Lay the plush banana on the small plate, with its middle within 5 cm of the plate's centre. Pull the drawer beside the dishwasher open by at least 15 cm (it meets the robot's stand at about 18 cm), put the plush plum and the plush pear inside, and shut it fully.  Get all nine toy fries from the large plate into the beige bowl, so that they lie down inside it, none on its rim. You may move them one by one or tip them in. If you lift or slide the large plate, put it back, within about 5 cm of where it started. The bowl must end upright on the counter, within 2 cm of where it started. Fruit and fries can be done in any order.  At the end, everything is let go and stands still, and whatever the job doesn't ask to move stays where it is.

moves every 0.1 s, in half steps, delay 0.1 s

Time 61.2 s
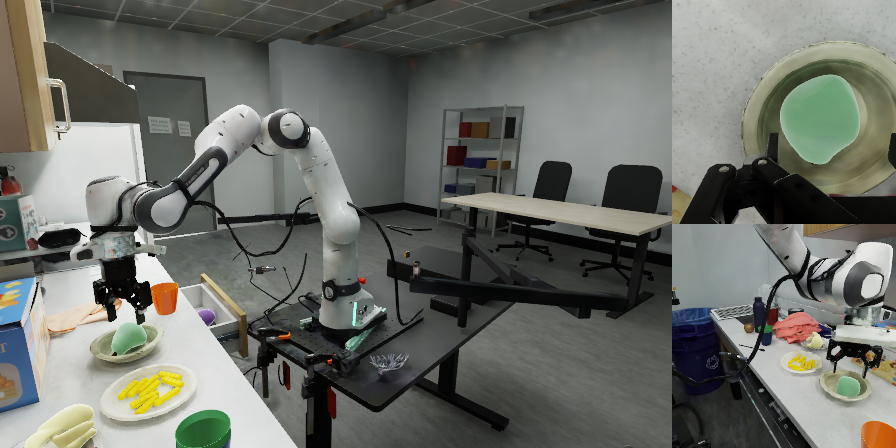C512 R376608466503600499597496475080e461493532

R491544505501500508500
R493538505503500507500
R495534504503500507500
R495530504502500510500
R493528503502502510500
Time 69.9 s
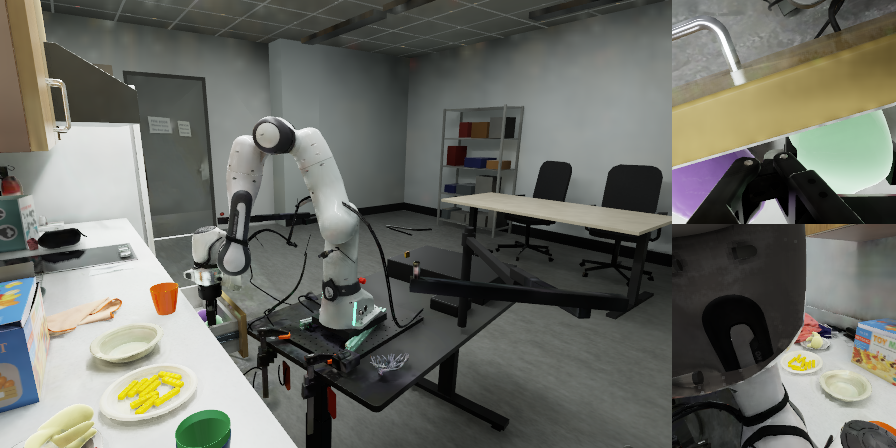C512 R399655552500600504527504404058e458494551

R490512495
R492506495500498506517
R492500497500498506517
R492496497500498506517
R492496497500498506512
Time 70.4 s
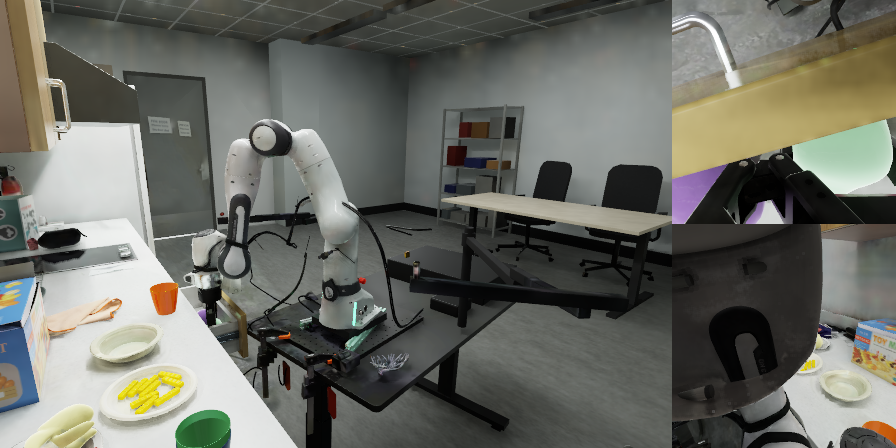C512 R399658551500600504528504404067e455496551

R492496497
R497496497
hold
R503498497
R506500498
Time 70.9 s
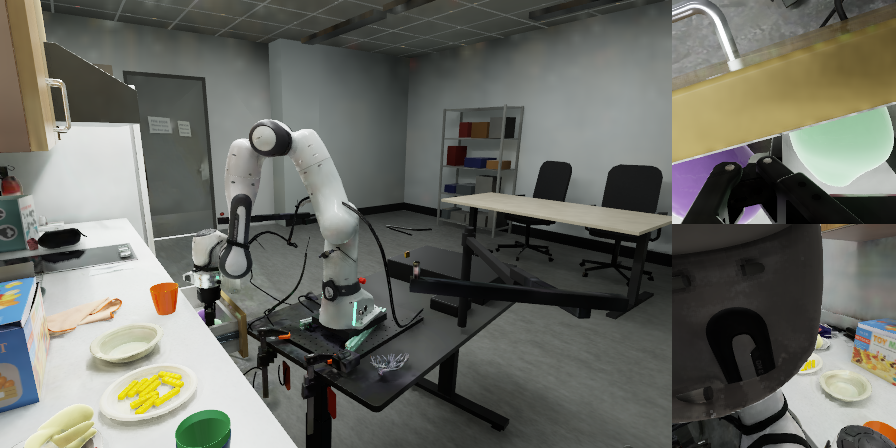C512 R397657551497600504528505404075e455496551

R506500500
R506500500
R504500500
hold
hold
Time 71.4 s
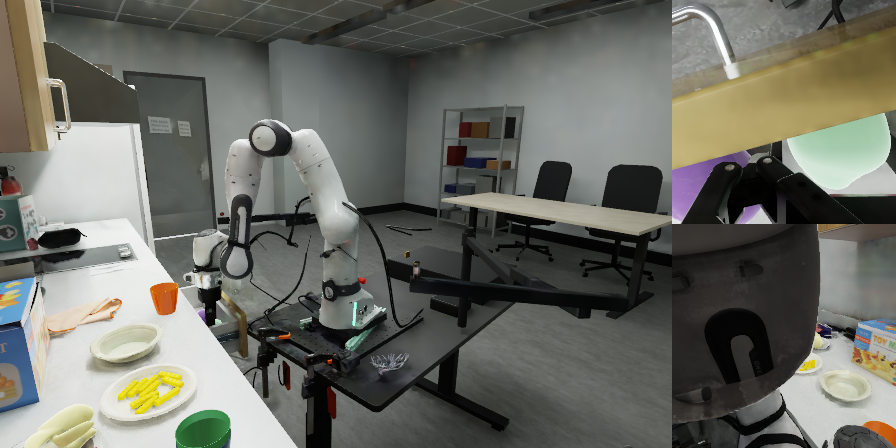C512 R398657551497600504528505404075e456495551

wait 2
R502466499
R502436499
R507390497499498496500
R517354500497496493500
R534332506495486487500
R551326510492480484500
R579358510491476482460
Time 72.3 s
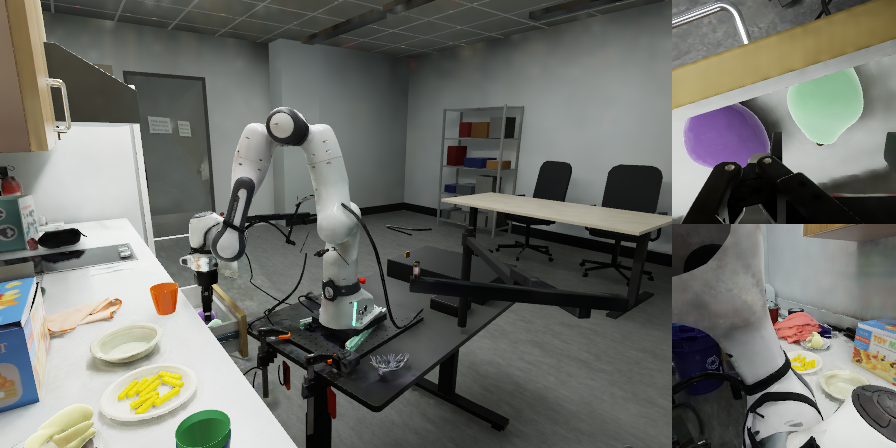C512 R396640551498600502529502404075e469487551

R599394507489476483460
R586438501491482487462
R590468500491484488471
R594484500491484488480
R603492501489482487489
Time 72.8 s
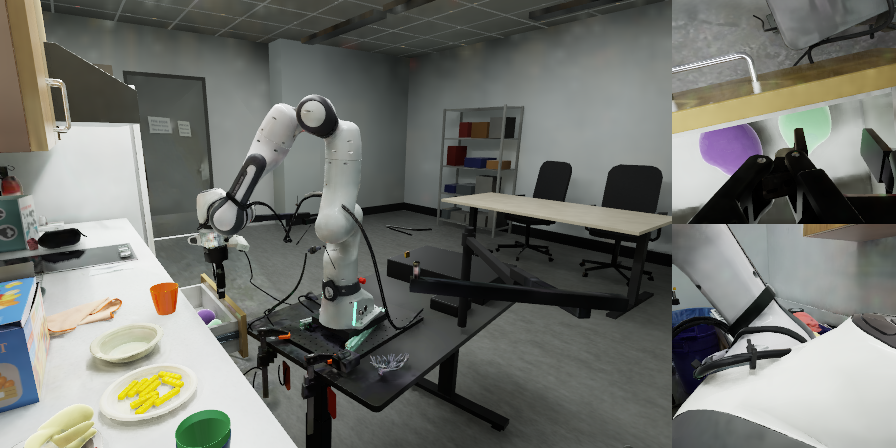C512 R409625553506600499538497408041e490479546

R607490504489482487500
R607494504489482487500
R604498503487482488500
R581520492485484499500
R556542485481488512500
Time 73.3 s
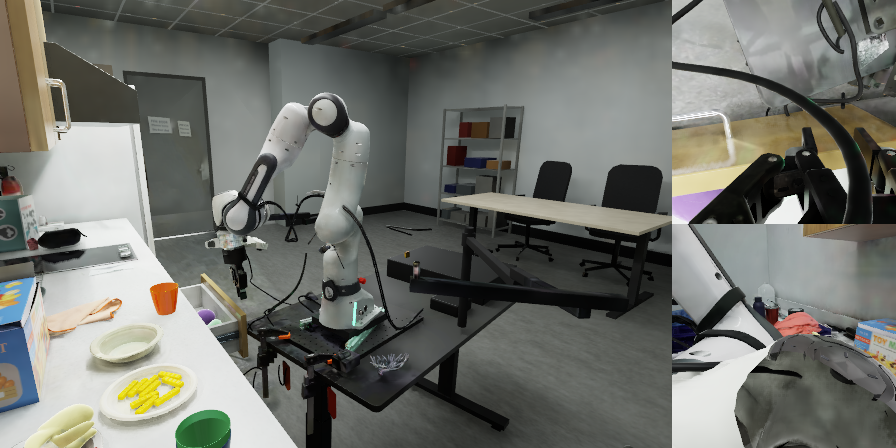C512 R426627554513599495546489412034e498478544

R526560477480490521500
R506574476482492524500
R493564481486494518500
R485554484491494514500
R479538489493494509500
